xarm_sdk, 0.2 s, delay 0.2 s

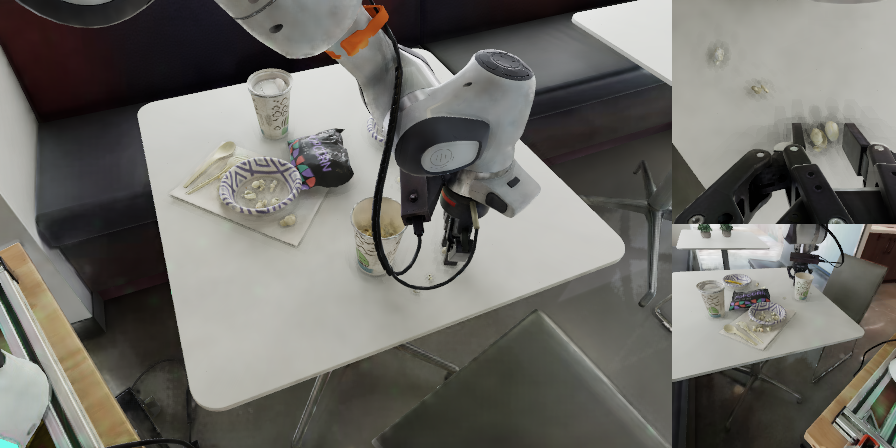R 649 -204 18, 0 0 -100, 71 71 0, 35. Camera 185 -433 637, 44 49 -75, 75 -66 0
arm.set_servo_cartesian([649.1, -203.7, 18.3, -179.8, 0.2, 134.9])
arm.set_gripper_position(335)

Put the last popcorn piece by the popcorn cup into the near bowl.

arm.set_servo_cartesian([650.2, -203.8, 16.6, -180.3, 0.1, 134.4])
arm.set_gripper_position(189)
